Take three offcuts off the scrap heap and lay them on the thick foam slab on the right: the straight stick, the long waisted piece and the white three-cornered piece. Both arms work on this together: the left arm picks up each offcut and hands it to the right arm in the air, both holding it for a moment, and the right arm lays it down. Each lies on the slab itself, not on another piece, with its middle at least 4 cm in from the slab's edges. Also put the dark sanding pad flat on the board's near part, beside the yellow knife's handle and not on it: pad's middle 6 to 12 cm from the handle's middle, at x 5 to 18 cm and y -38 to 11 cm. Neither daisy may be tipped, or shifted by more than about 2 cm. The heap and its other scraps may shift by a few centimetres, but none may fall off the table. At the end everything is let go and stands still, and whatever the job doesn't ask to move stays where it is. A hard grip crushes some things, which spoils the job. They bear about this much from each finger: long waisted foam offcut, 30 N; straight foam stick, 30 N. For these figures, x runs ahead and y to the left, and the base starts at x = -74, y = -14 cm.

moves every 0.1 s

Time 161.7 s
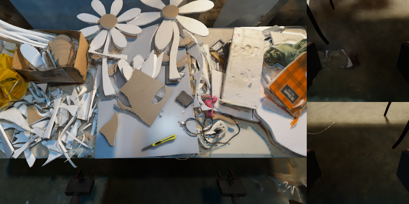C573 R621776214501564577600498500072e623736080 L387781213498567574600502501072e384735081 E500524

R496492499499500500500 L502488499498500499500
R493482499498499500500 L502476497496499498500
R488470499497498500500 L505459497494498497500
R485462499496498499500 L507448496492498496500
R484458499496499499500 L508442498492499496500
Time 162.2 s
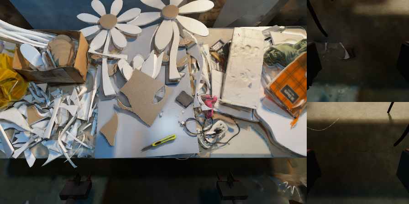C573 R614764212500570572600497503072e620736085 L390764209500577564600496505072e383734090 E500524

R483457499496499499500 L508442498492499496500
R482457499496498499500 L509442498492498495494
R483458499496498500500 L508442498492498495494
R483458500496498500500 L508442498493498496500
R483457500496498499500 L508442498493498496500e519477559
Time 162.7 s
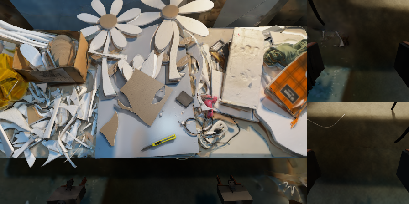C573 R605744209498577564600497507072e616733101 L395735206505587549599489510068e386727117 E500524

R482457500496498499500 L509442498492498495500e523471561
R482457500496498500500 L510441499492498494500
R482457500496498500500 L509441499493498495495
R482457500496498499500 L508442499493498496495
R482457500496498499500e495475545 L508442501493498495500
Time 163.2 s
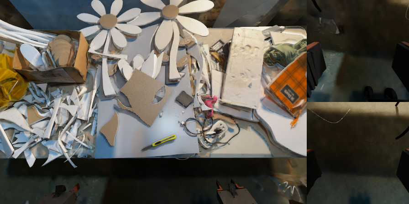C573 R597725207497583556599496510072e610726120 L400708203510593536597483516064e395710145 E500524

R482457500496498500500e496472544 L509442502493498495500
R483457499496498500500 L504443502494496501500e432434535
R482457499496498500500 L501444503495494505500
R482457499496498499500 L504443506496493505494
R482457499496498499500 L505443509496493504494e484428523
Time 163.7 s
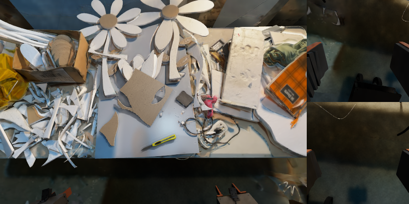C573 R587705205496588547599497514072e605710142 L405679204508596525595485528060e373677163 E500524

R481457500496497500500 L506445510496493504500e493431518
R481457501496497500500e492457532 L507447511497494504500
R482457504495498500500e520448536 L508458510498496502500
R484457508495498499500 L508469508498496501500e500458504
R488458512495498498500 L507474508498496502500e495458501
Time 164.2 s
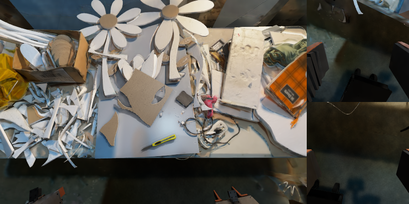C573 R576684205495593537598499518072e608685159 L409656209500598518592492538058e374647170 E500524

R488459514495498499500 L505473509499496502500
R485459517495497500500e496445511 L507473509498497502495
R485460520495497499500e498442511 L509475509499498500495
R493475512497499499500 L507484505499499500500
R493477515497499500500 L505482505498498501500
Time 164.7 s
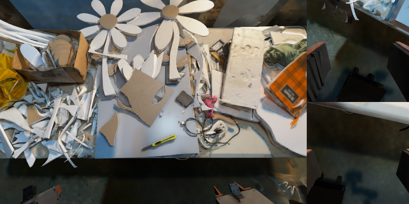C573 R570666214496596527598498521072e606658165 L413643213496599516589496545054e383634172 E500524

R490471523495498500500 L507480508500497500500
R493477515e502462504 L505483505497498501500
R494478516498499500500e502461503 L505482505496498502500
R493473525496498499500 L507479508500498501500
R494478517497499500500 L506483505498499501500
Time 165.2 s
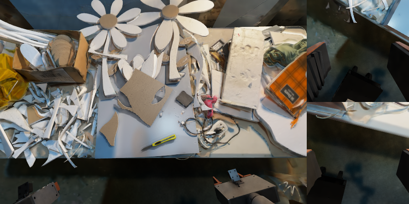C573 R566654225496598520597499524072e604639167 L416634216493599513587499549054e389624173 E500524

R497490504 L502492502
R500498500 L499498501
hold
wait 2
B505501501
B509503501
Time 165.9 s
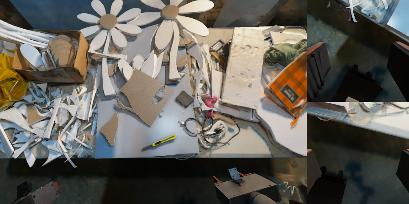C573 R566653225496598520597500524072e603635168 L416633217493599512587500549054e390622173 E500524

B514505501
B517506500
B518507500
B519507500
B519507500
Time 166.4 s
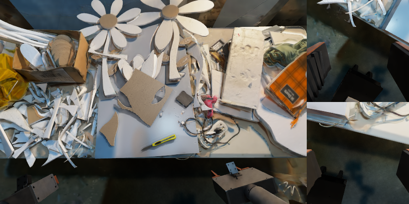C573 R564653230496598520597500524072e602635172 L415633222493599512587500549054e389622178 E500524

B519507500
B519507500
B518507500
B518507500
B518507500
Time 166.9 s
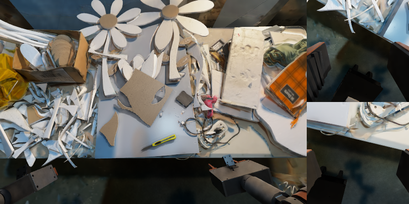C573 R562653236496598520597500524072e600635178 L413633228493599512587500549054e387622184 E500524

B518507500
B519507500
B519507500
B519507500
B519507500
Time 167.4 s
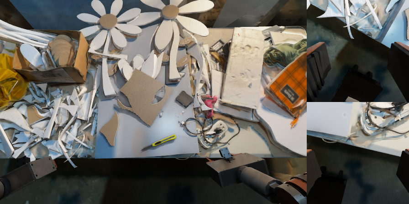C573 R561653242496598520597500524072e598635184 L411633233493599512587500549054e385622189 E500524

B518507500
B518507500
B518507500
B518507500
B518507500
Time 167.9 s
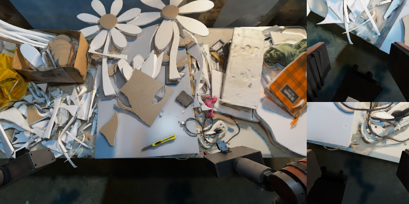C573 R559653247496598520597500524072e596635189 L409633239493599512587500549054e384622195 E500524

B519507500
B519507500
B519507500
B519507500
B518507500
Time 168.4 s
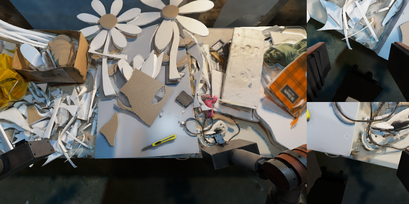C573 R557653253496598520597500524072e594635195 L407633245493599512587500549054e381622201 E500524

B518507500
B518507500
B518507500
B518507500
B519507500
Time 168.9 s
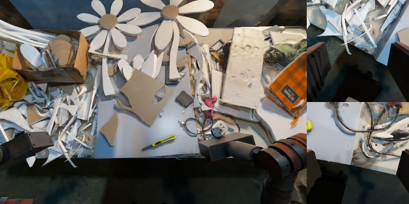C573 R555653258496598520597500524072e593635200 L406633250493599512587500549054e380622206 E500524

B519507500
B519507500
B519507500
B518508500
B518508500
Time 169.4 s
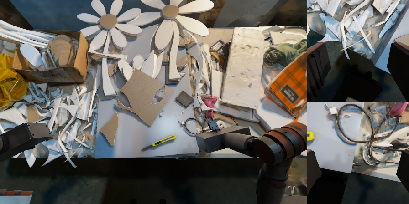C573 R553653265496598520597500524072e591635207 L404633256493599512587500549054e378622212 E500524

B518507500
B518507500
B519507500
B519507500
B519507500
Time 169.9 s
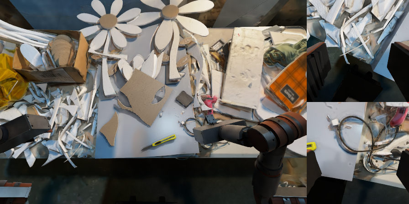C573 R551653270496598520597500524072e589635212 L402633261493599512587500549054e376622217 E500524

B518507500
B518507500
B518507500
B518507500
B519507500
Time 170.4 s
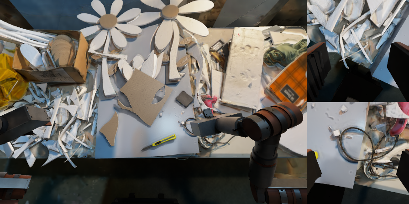C573 R549653276496598520597500524072e587635218 L400633268493599512587500549054e374622224 E500524

B519507500
B519507500
B518507500
B518507500
B518507500
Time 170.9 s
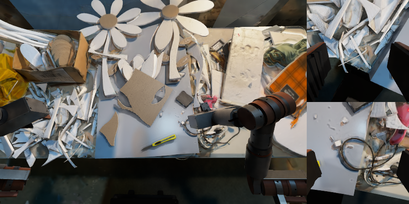C573 R548653282496598520597500524072e585635224 L398633273493599512587500549054e372622229 E500524

B518507500
B519507500
B519507500
B519507500
B518507500
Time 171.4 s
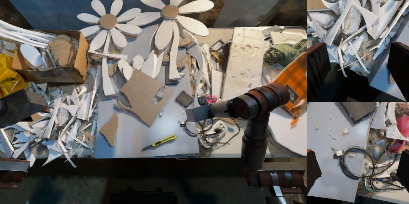C573 R546653287496598520597500524072e583635229 L396633279493599512587500549054e370622235 E500524

B518507500
B518507500
B518507500
B519507500
B519507500
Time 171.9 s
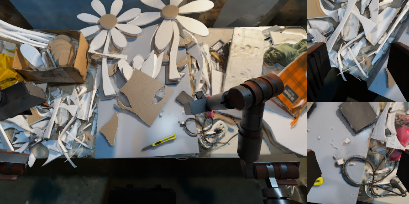C573 R544653293496598520597500524072e581635235 L394633285493599512587500549054e368622241 E500524

B519508500
B519508500
B518508500
B518507500
B518507500
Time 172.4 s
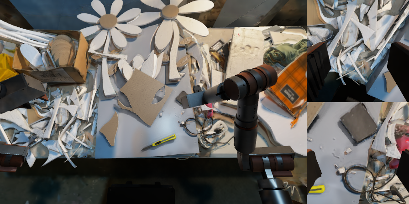C573 R542653298496598520597500524072e579635240 L392633290493599512587500549054e367622246 E500524

B518507500
B519507500
B519507500
B519507500
B514505500
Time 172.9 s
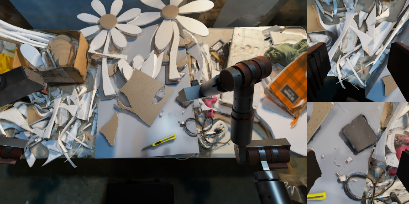C573 R540653305496598520597500524072e578635246 L390633296493599512587500549054e365622252 E500524

B509504500
B504502500
hold
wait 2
R500501501500498500500e500499500
R499505504499495499500e498498500
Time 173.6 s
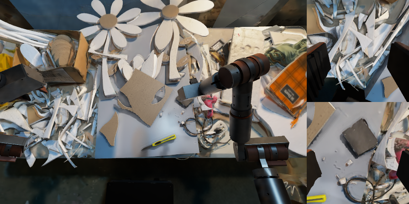C573 R539654306495598519596500527072e577635248 L390633297493599512587500549054e364622254 E500524

R497510507497490498500e495495500
R496515508495486497500e494492501
R496518509495484496500e493491500
R497521509495482496500e492491500
R498523507494481496500e492491500
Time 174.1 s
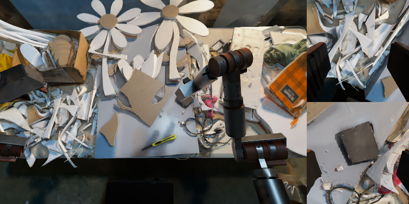C573 R538664311497600509584498554072e574632248 L390633298493599512587500549054e364622254 E500524

R499524505494481496500e492491500
R499522504494483497500e493491500
R501519502495486498500e494492500
R501514501497489499500e496495500
R501509501498493499500e497497500
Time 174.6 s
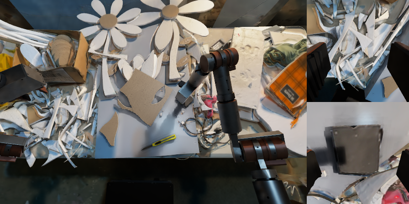C573 R538674312500600500566500575072e571629248 L390633298493599512587500549054e364622254 E500524

R500503500e498497500
hold
hold
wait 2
R500504500
R499509500
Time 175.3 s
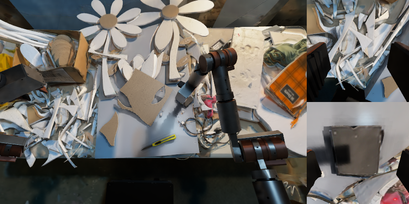C573 R538675313500600500565500576072e571629248 L390633298493599512587500549054e364622254 E500524

R499511500
R499511501
R500511500
R500511499
R500510500
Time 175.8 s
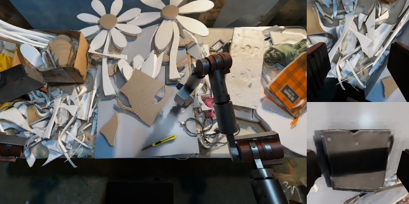C573 R538681313500600500565500576072e571632248 L390633298493599512587500549054e364622254 E500524

R500507500
R500504500
R500503500
R500501500500500500486
R500500500500500500486
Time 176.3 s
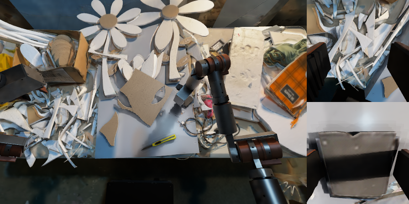C573 R538683313500600500565500576066e571634247 L390633298493599512587500549054e364622254 E500524

R500499500500500500493
R500499500500500500493
R500500500500500500493
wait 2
R498494492
R496489484
R495487483
